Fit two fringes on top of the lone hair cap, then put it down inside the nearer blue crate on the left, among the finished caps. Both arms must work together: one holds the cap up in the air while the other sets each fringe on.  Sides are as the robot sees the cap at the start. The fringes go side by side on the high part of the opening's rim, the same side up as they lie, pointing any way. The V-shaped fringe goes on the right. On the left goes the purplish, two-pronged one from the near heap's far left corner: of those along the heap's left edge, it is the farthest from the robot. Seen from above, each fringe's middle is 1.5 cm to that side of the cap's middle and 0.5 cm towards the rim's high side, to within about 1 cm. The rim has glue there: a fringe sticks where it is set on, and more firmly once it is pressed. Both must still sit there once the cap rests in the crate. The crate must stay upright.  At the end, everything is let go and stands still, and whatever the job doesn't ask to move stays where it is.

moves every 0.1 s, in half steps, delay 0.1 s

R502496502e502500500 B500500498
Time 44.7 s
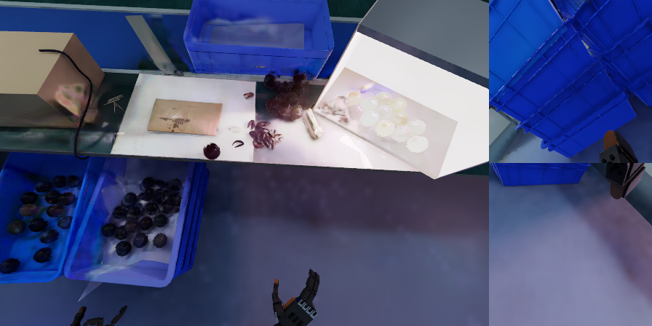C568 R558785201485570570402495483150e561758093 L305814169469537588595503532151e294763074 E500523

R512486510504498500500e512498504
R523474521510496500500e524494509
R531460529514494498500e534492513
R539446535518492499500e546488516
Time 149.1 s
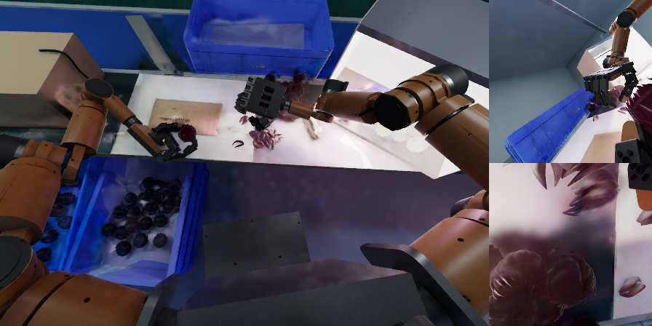C568 R505677378485597521558526423034e596598324 L448664346576503565565486425044e376629298 E520545

hold
hold
hold
R491496500500500500525
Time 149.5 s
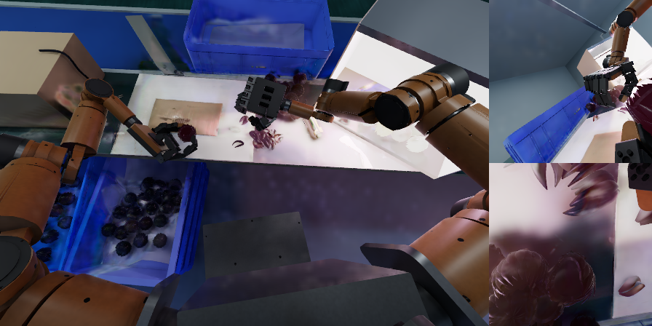C568 R505678378485597521558526423034e596597324 L448664346576503565565486425044e376629298 E520545

R485494499500502500525
R484496496500502500507
R484496496
R488496498
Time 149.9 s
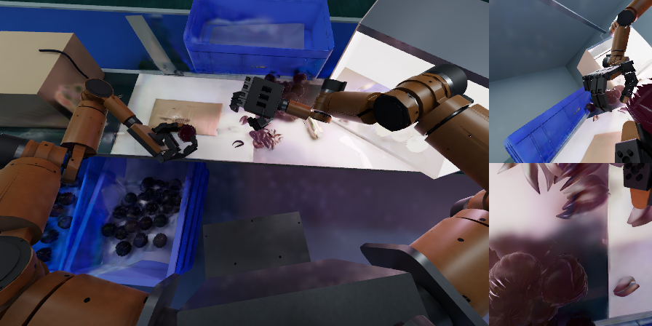C568 R502677377485597521557525422059e595597323 L448664346576503565565486425044e376629298 E520545

R489496499
R490498497
R492498498
R492498498498502499500
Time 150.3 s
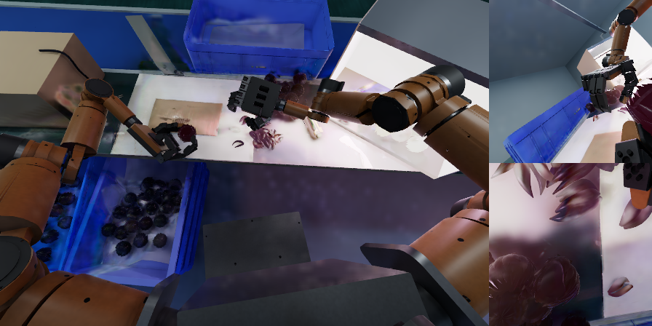C568 R500676377485597521557526422059e594597322 L448664346576503565565486425044e376629298 E520545

R492498498
R492496498
R492496498
R494498499
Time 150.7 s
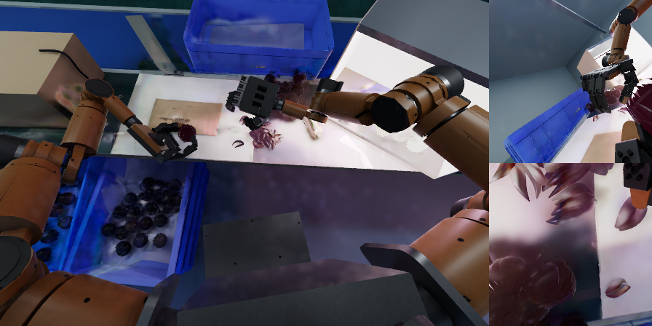C568 R498676377486597520557525421059e593597322 L448664346576503565565486425044e376629298 E520545

R496498500
R496498500
R494498499
R495500497
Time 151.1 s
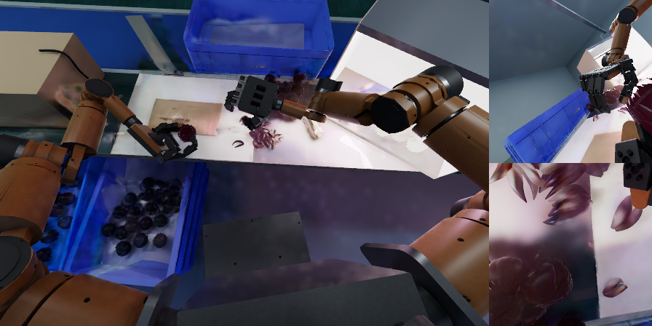C568 R497675377486597520557525421059e593597321 L448664346576503565565486425044e376629298 E520545

R496500498
R496498500
R496498500
R496498498
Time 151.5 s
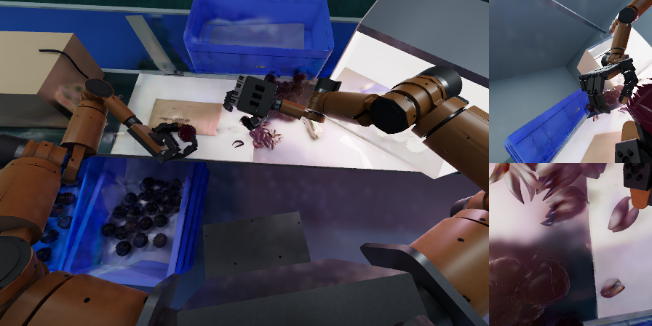C568 R496675376486597520557525421059e592597321 L448664346576503565565486425044e376629298 E520545

R496500498
R494500499
R494498499
hold
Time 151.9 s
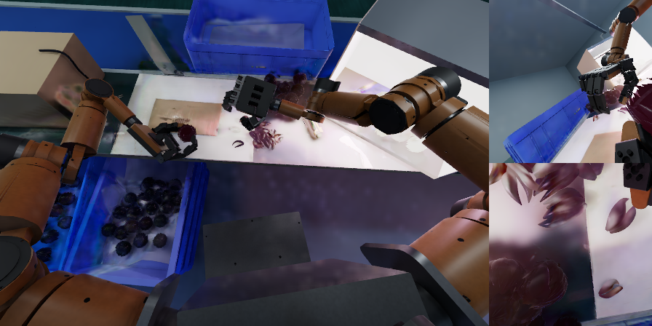C568 R495675376486597520557525421059e592597321 L448664346576503565565486425044e376629298 E520545

hold
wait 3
R511502501
R521504504
R521504507
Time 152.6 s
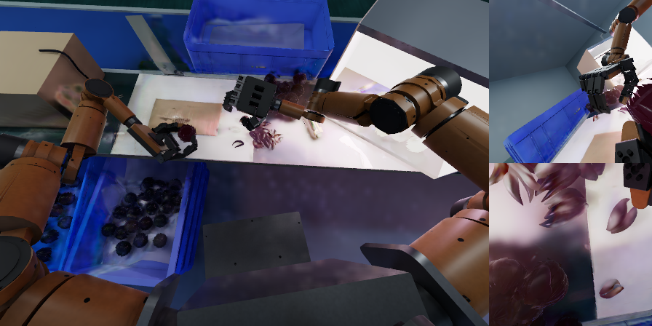C568 R498675377486597520557525421059e593597321 L448664346576503565565486425044e376629298 E520545

R518504505
R516504504
R516502504
R512502504
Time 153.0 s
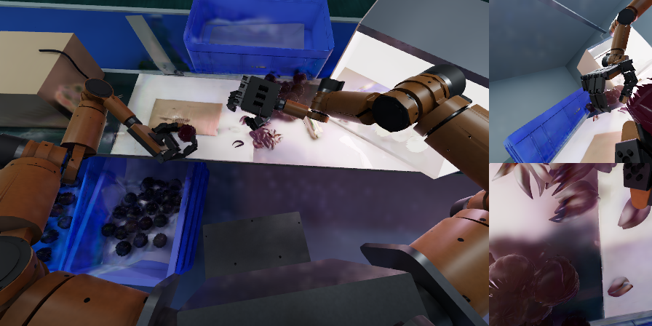C568 R501676377486597520557525421059e594596322 L448664346576503565565486425044e376629298 E520545

R510504503500502500500
R511506501
R510506503
R508504502
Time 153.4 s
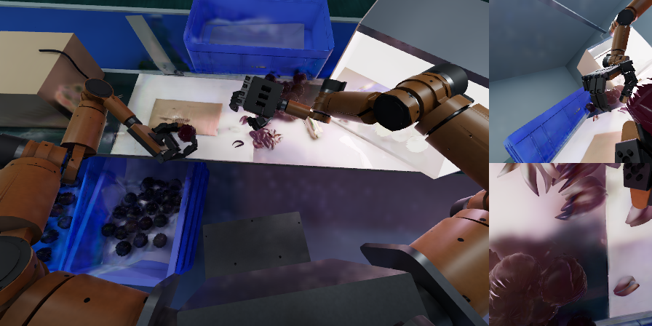C568 R503677378486597520556525421059e595596323 L448664346576503565565486425044e376629298 E520545

R508504502
R508504502
R506504501
R504504500
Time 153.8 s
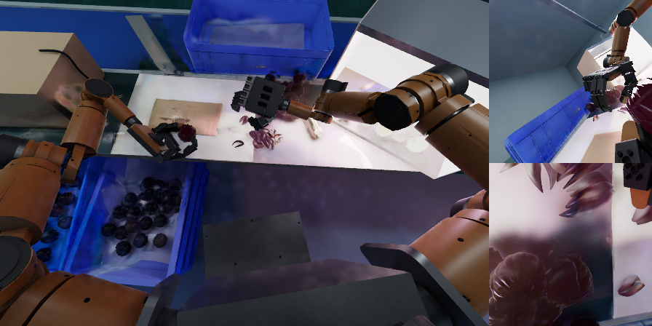C568 R504678378486597520556525421059e596597323 L448664346576503565565486425044e376629298 E520545

R504502502
R502504501
R502504501
R502504501
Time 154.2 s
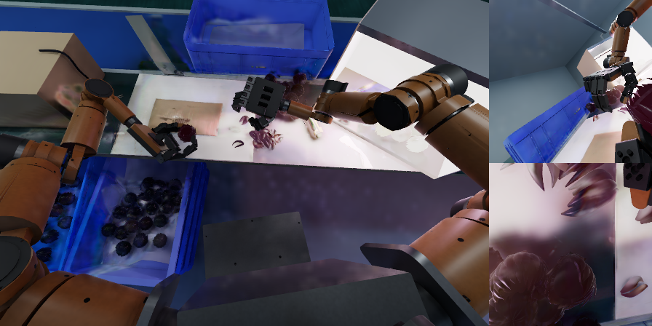C568 R505678378486597520556525421059e596598324 L448664346576503565565486425044e376629298 E520545

R500506500
R500506500
R501504498
R501504498
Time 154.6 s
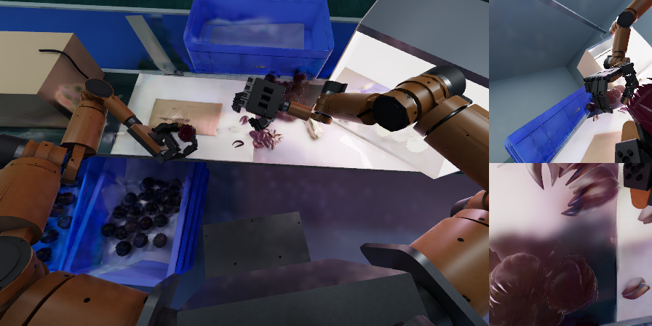C568 R505679378486597520556525421059e596598324 L448664346576503565565486425044e376629298 E520545

R500504500
R500504500
R500506500
R500504500
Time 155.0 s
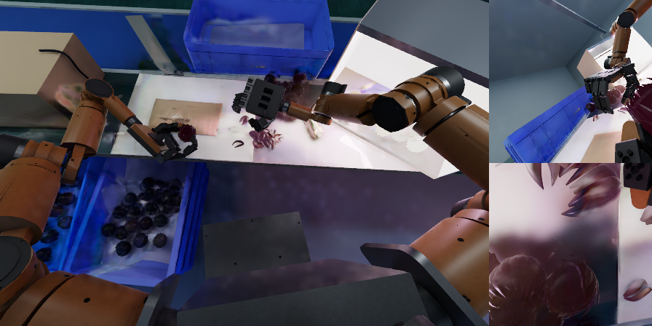C568 R505680378486597520556525421059e596599324 L448664346576503565565486425044e376629298 E520545

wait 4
R500502500
R500504500
R500504500
R500506500
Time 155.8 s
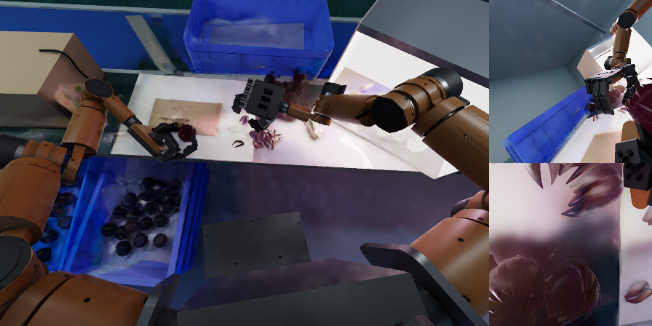C568 R505682378486597520556525421059e596600324 L448664346576503565565486425044e376629298 E520545

R500506500
R500504500
R500504500
R500500500
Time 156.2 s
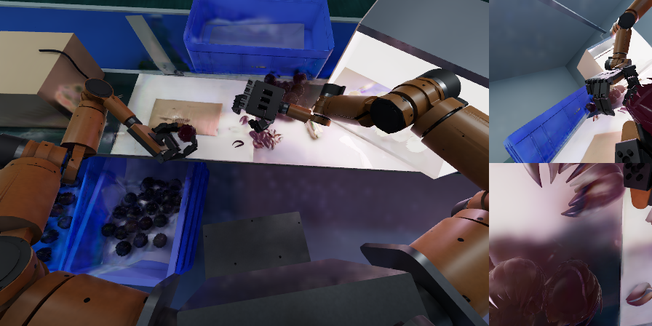C568 R505682378486597520556525421059e596601324 L448664346576503565565486425044e376629298 E520545

R500500500
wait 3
R499502502500500500489
R499502502500500500489
R499502502
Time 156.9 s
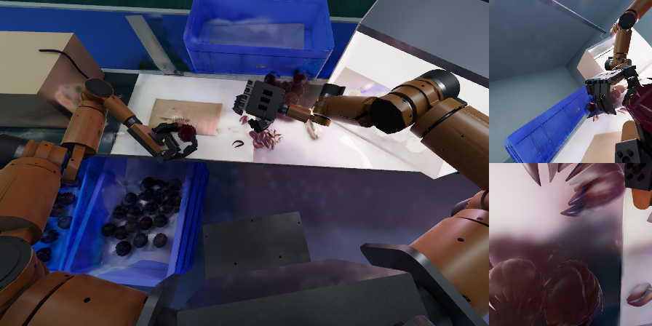C568 R505683378486597520556525421047e596602324 L448664346576503565565486425044e376629298 E520545

hold
hold
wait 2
R500504500500500500492
R500506500500500500492
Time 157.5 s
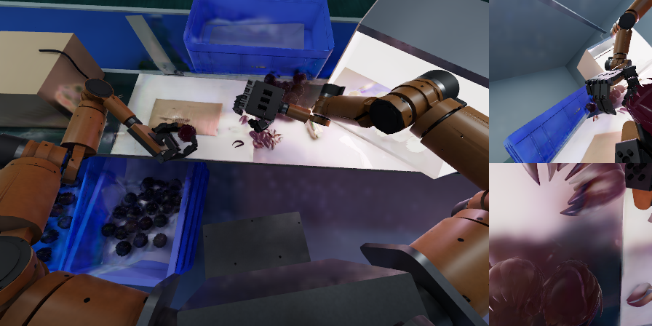C568 R505683378486597520556525421041e596602324 L448664346576503565565486425044e376629298 E520545

hold
hold
hold
hold
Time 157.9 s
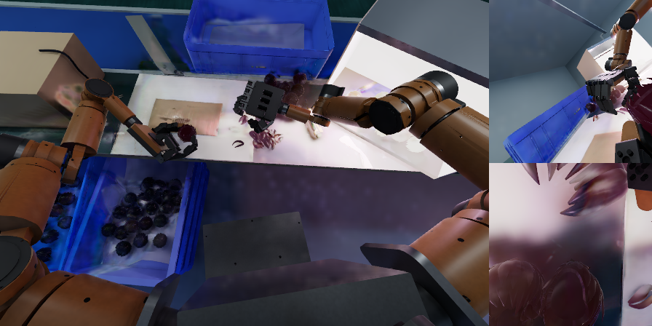C568 R505683378486597520556525421039e596603324 L448664346576503565565486425044e376629298 E520545

R499500502500500500494
R499502502500500500494
hold
hold
hold
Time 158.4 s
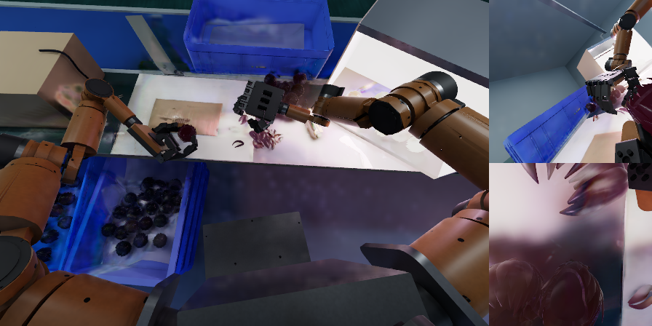C568 R505684379485597520556525421034e596602324 L448664346576503565565486425044e376629298 E520545

hold
R500488500
R500474500
R500470500
R499470502
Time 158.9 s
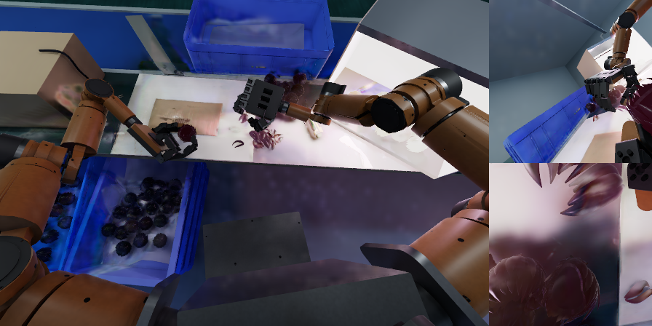C568 R505680378486597520556525421034e596599324 L448664346576503565565486425044e376629298 E520545

R499482502
R500494500
hold
hold
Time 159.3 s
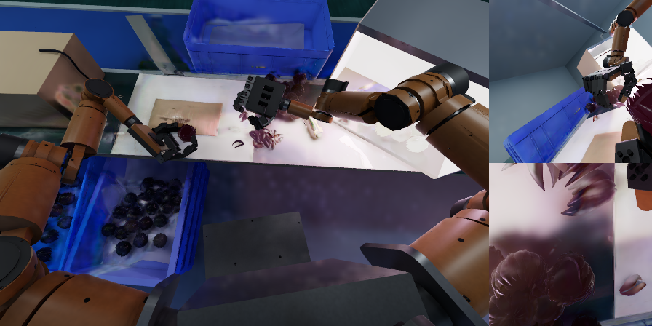C568 R505678378486597520556525421034e596596323 L448664346576503565565486425044e376629298 E520545

hold
R496488498
R493478492500498500500
R492476489
R493474492500498500500
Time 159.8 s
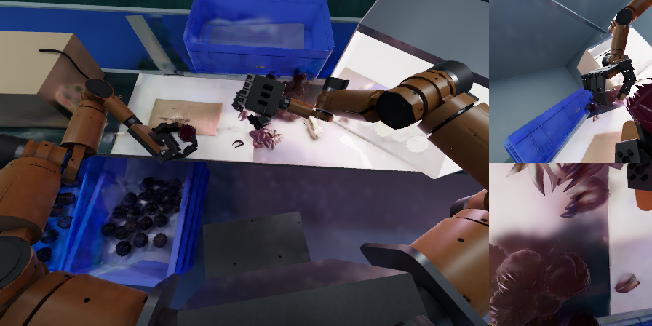C568 R504674377486597520557525421034e595593323 L448664346576503565565486425044e376629298 E520545

R493474492498496499500
R493474492
R495478493
R493480492500498500500
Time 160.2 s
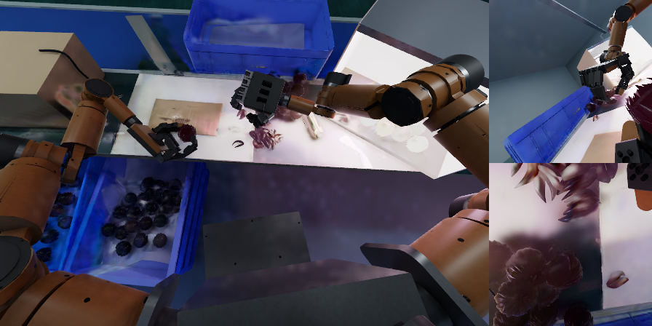C568 R502669375486597519558524422034e595588321 L448664346576503565565486425044e376629298 E520545

R491476491 Le491490500
R494474490500498500500 Le491488500
R494474490500496500500
R493474492
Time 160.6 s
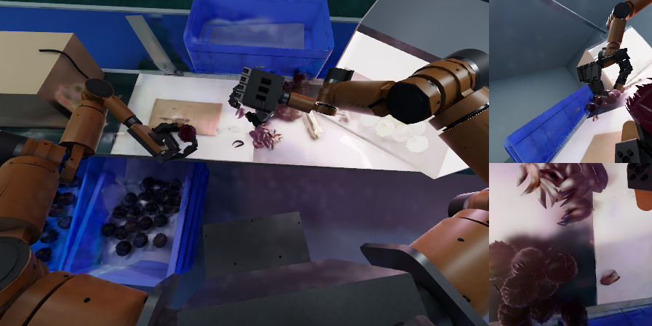C568 R501664373485597518560523423034e595584320 L448664346576503565565486425044e375628298 E520545

R493476492499498497500
R493480492
R493478492 L505500498
R492476489500498500500 L513500498
